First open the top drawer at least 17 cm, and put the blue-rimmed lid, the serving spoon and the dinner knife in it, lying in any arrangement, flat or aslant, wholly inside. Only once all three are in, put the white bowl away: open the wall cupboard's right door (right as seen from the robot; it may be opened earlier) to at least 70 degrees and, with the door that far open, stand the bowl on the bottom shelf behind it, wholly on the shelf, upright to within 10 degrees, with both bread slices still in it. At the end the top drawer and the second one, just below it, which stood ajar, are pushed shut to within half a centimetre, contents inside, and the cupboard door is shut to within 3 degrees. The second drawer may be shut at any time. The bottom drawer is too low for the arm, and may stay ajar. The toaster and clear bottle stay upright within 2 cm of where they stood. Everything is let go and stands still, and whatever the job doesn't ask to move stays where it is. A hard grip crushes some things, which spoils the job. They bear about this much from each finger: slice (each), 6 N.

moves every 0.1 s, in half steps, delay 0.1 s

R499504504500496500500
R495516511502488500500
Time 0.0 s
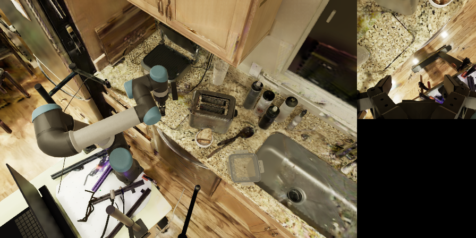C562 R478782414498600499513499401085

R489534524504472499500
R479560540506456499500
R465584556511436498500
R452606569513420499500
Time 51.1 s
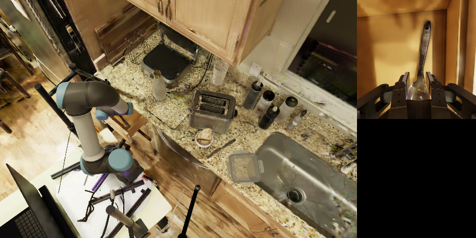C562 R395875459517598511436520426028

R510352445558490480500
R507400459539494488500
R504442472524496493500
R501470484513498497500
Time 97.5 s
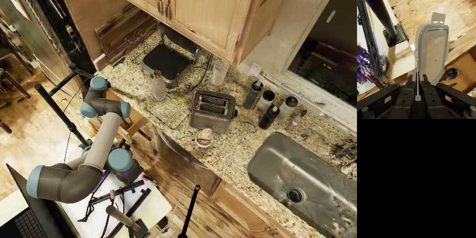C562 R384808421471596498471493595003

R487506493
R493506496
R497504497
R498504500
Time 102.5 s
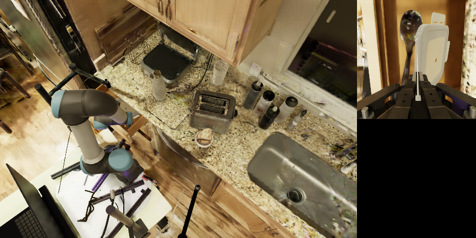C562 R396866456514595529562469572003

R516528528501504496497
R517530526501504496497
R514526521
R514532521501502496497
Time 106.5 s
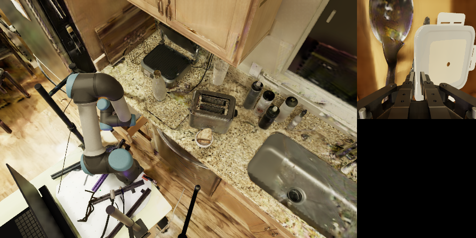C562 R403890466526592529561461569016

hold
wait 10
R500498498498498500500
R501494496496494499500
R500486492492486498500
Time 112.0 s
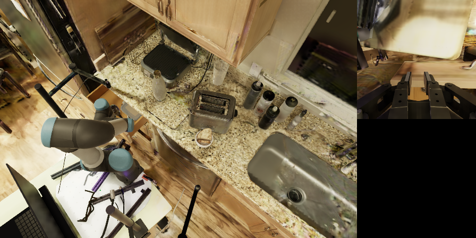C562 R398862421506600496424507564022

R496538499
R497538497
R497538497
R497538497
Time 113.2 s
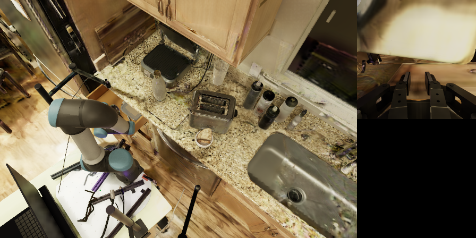C562 R399873422508600496426509567026

R522516529503512484507
R525516534504514482507
R523514528503512486507
R522514529505512485511
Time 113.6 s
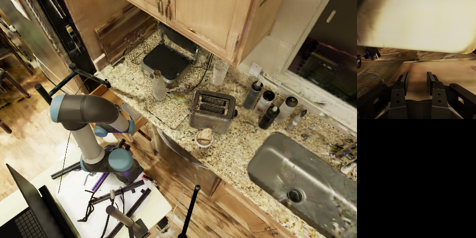C562 R401875425514599497430513570033

R524516530505510485508
R527518535504512482508
R524516530503510484508
R526518532504508482517
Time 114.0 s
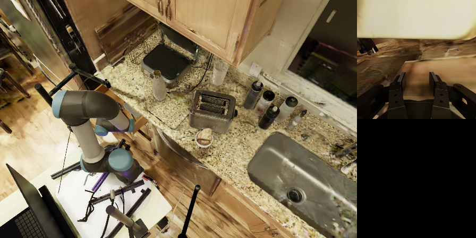C562 R404876428520598498434515574041

R526520532502508482514
R528522533502506482514
R530522533502506482514
R525518528501506484507
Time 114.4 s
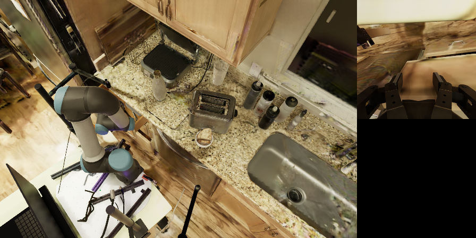C562 R407879431527596498438519576053

R525518528501506484514
R524520530501506484514
R526522530502506482514
R530524533502506482514
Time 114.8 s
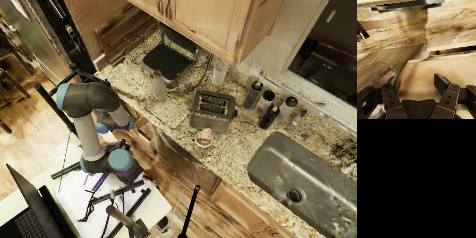C562 R411881434533594497442523578060

R523520528501504486506
R522520529501504484507
R522522529500504484507
R524524532500506482507
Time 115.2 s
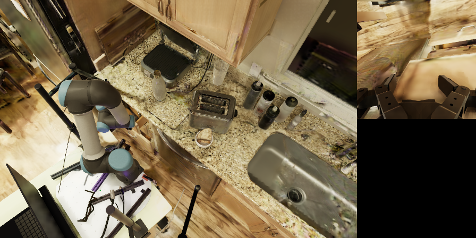C562 R414883438539592497445526580070

R526524532500506482507
R525526534500506480509
R527526535500506480507
R527526535500506480507
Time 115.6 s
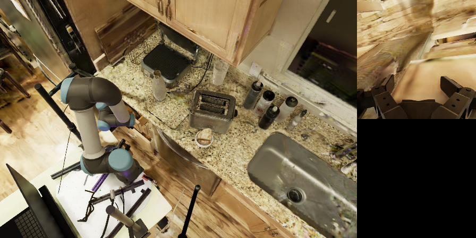C562 R417886441546589496449530581077

R526526532500506480506
R525528534500506482500
R526528532502506482500
R524528532501504484500
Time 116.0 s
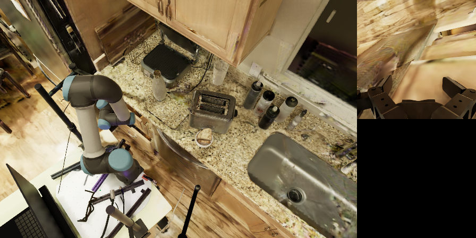C562 R420889445553585495454533582083

R524526530501504484500
R520524529501504486500
R517520524501502488500
R516518522500502490500
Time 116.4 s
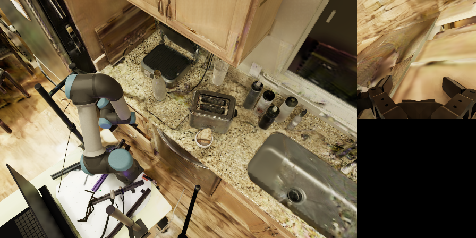C562 R423892448558581494458536584083

R514518520500502492500
R512516519500502492500
R512516519500502492500
R513516517500500492500
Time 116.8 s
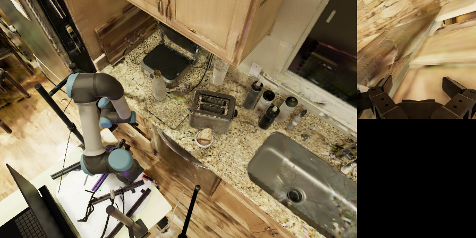C562 R424893451561579494460537584083

R511514515500500492500
R511514515501500494500
R510512512
R508512512501500494500
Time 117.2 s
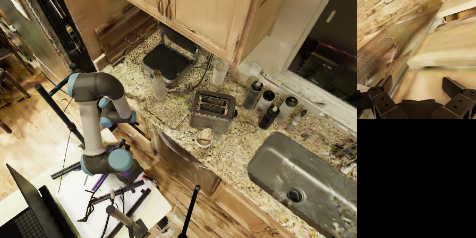C562 R426895453563577494461538584083

R508510512
R508510510
R506508510
R506508510499500496500
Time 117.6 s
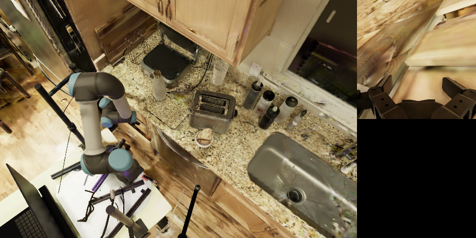C562 R427896454564576494462538584083

R506506510
R505506507
R505508507
R505508507501500496500
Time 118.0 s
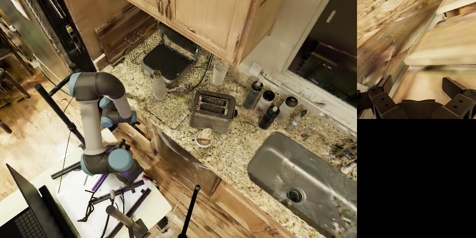C562 R427896455565576494463539584083

R505508507
R505508507
R505506507
R505506507499500496500
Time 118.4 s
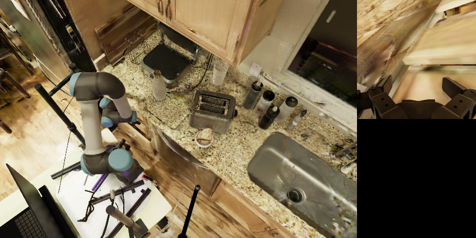C562 R428897455566575495463539584083

R505506507
R505508507
R505506505
R503506505
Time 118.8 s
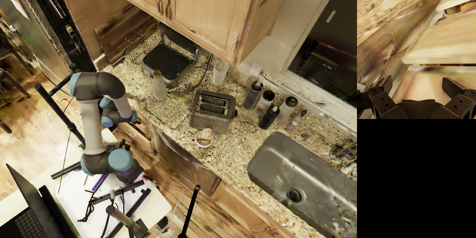C562 R428897456567574494463539584083

R502504502
R502504502
R502504502
R502504502
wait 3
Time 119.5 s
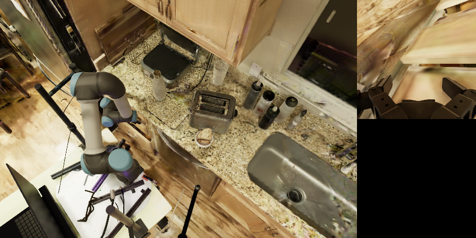C562 R429898456567574494464540584083

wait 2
R492500490496498499500
R484500480492494500500
R478500471488490499500
R471500465484486500500
R474498470485488501500
R472496469485486501500
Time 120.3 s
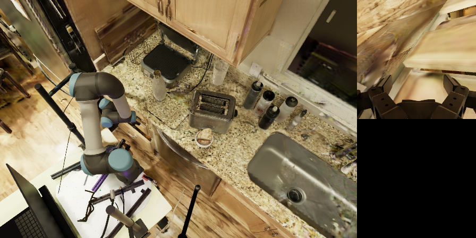C562 R427898454568573493461544581083

R470496467485486501500
R469496466485486501500
R475496472487490501500
R482496482492492500500
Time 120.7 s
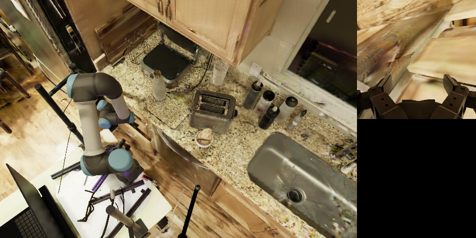C562 R424899450568573492457549576083

R488508489489492502500
R491520494487490501500
R493532496483486502500
R495536497481486502500
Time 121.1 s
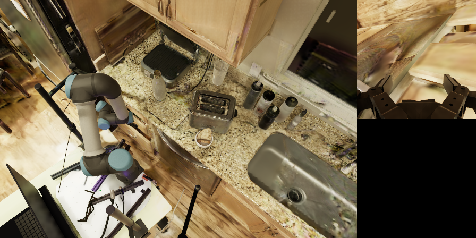C562 R422899448568573491454552572083

R495536497481486502500
R494534499483488502500
R503528507489490502500
R511524517494492501500
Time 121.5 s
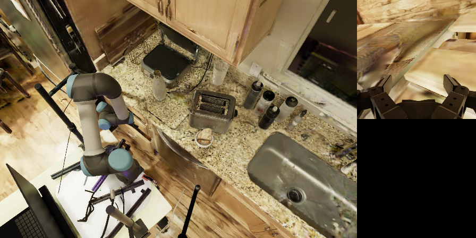C562 R422904448568572489450557565083

R511516517
R518510522
R521506527
R526504530
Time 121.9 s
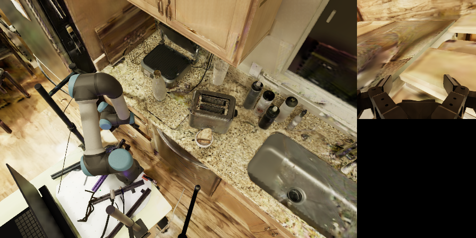C562 R423906450568572489448558563083

R528502533
R525500528
R523500528
R521500525
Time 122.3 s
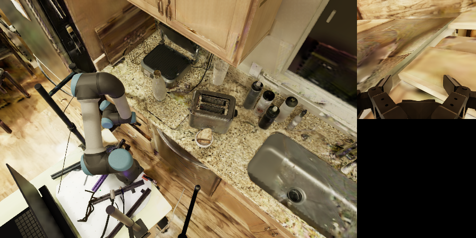C562 R426906453568572489448558563083

R516500520
R513500517
R512498513
R510498512
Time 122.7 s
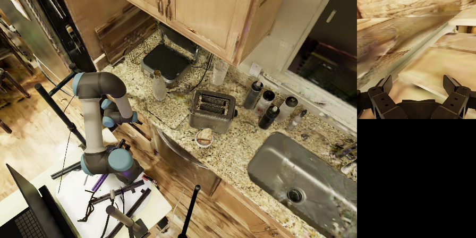C562 R428906456568572489448558562083

R508498510
R508498510
R507500508
R505500505
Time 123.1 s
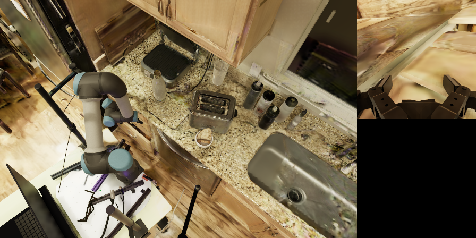C562 R429906457568572489448558562083

R503500505
hold
R498498498500500500460
R493496492500500500460
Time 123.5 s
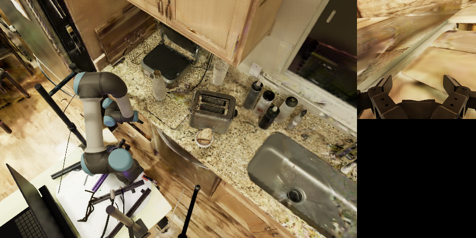C562 R430906458568572489448558563083

R490496490500500500460
R488494487
R487494487500500500460
R487494487500500500475
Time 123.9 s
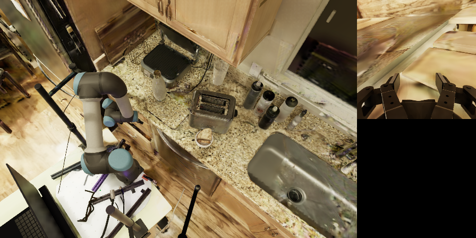C562 R429906457568572489448558563051

R488494489500500500490
R488494489500500500491
R488492489
R490492492
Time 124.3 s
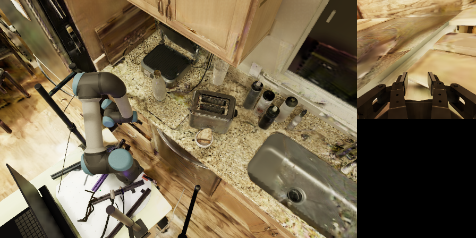C562 R428906455569572489448559562034

R490492492
R490494492
R490494492
R490494492
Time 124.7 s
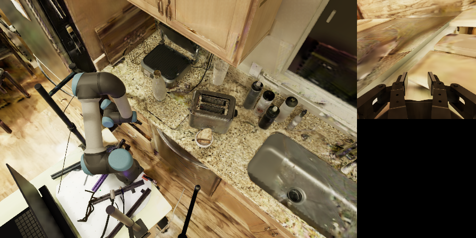C562 R428906454569572489449559562034

R489494494
R489494494
R489494494
R492494492
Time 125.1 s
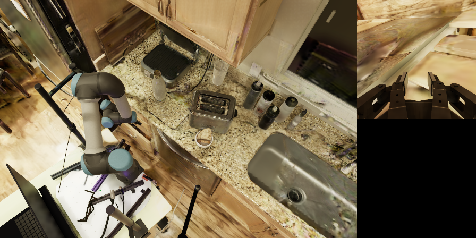C562 R427906454569572489449559562034

R492494492
R492494492
R493494494
R493494496
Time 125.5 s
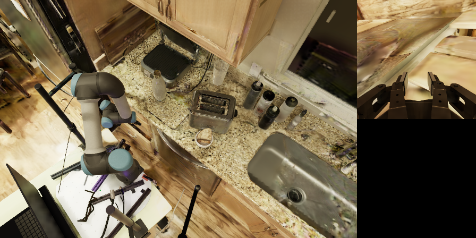C562 R426905453569572489449559562034

R494496499
R494496499
R494496499
R496496499
hold
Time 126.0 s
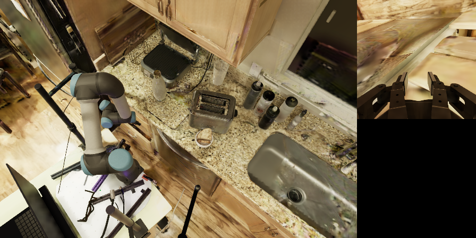C562 R426905453569572489448559563034

hold
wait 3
R503496497498502502500
R508476483492506507500
R513450460485514513500
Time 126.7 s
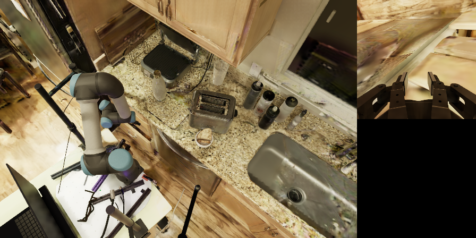C562 R425904452568572489448559562034

R519418433475522519500
R520390400468530526500
R516370372461536530500
R510360351460538534500
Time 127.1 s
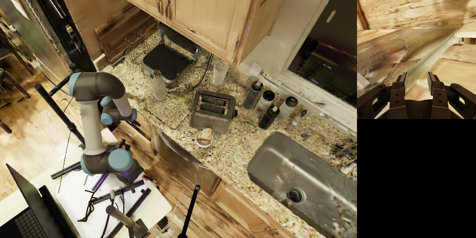C562 R427896446562575477449560561034

R500362342460540532500
R494378351465536529500
R492406379474528523500
R491438418482520515500
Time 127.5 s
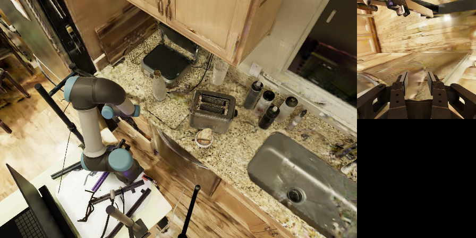C562 R428880428546577456450564559034

R494464452490512510500
R497482475495506505500
R499490487
R501496494
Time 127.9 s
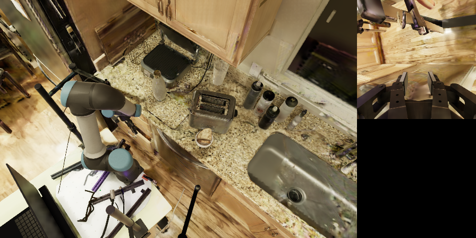C562 R427874420540577449450564558034

R501498496
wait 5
R506492510504506501500
R520466531513522505500
R544426559528544510500
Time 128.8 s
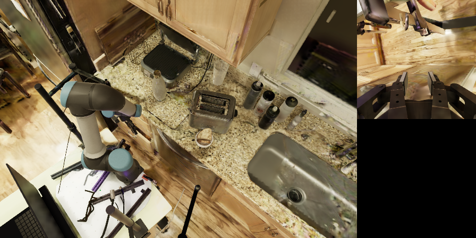C562 R427873420539577449451564559034

R578376585546568514500
R611326598560586517500
R639282596572600518500
R615318573559580513500
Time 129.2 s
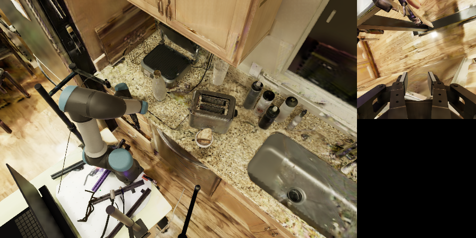C562 R435861428522586454464551578034

R623300554561580509500
R620296533560576505500
R613300519557572502500
R592332508549558501500
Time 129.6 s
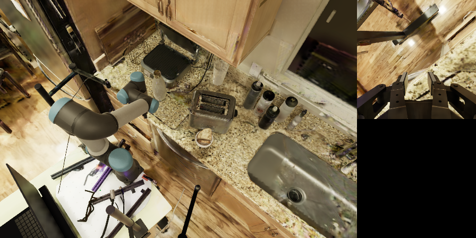C562 R450837436505596474493526596034

R563380502533540499500
R537426500520524500500
R520460500510512500500
R510480500506506499500
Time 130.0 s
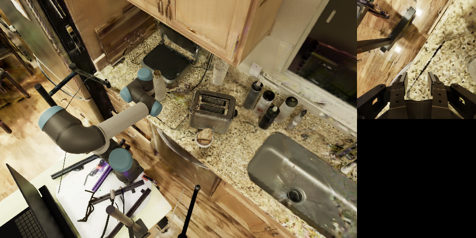C562 R458821437501599489513511599034

R506488501
R504494501
R502496502
hold
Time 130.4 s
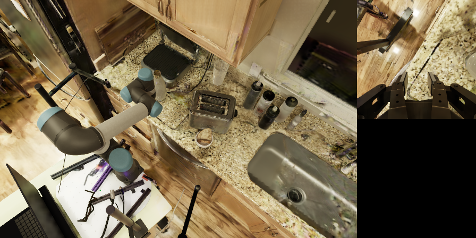C562 R459820436501600491514509599034

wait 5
R502498502500502500500
R506490511502506498500
R513476523505514497500
R522458540509524496500
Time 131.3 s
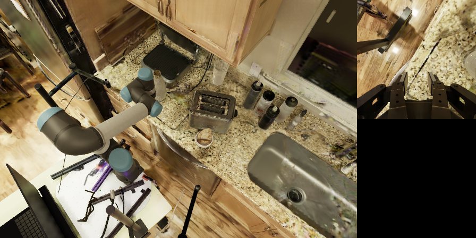C562 R460819437501600492516508598034

R531438556515534495500
R539418572520542492500
R547400586526552493500
R554380598530560492500
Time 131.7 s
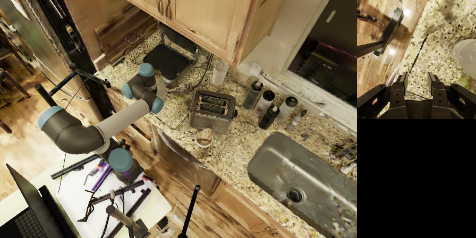C562 R463812443503600497528502596034

R558362609536568494500
R560344616540574495500
R562328620544578497500
R561312622547580500500
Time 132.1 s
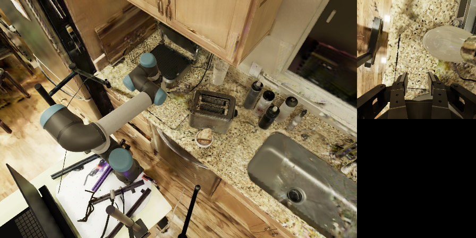C562 R470796456507599510552487584034

R557300621550582505500
R554290618553584510500
R547282613557584513500
R542276606558582517500
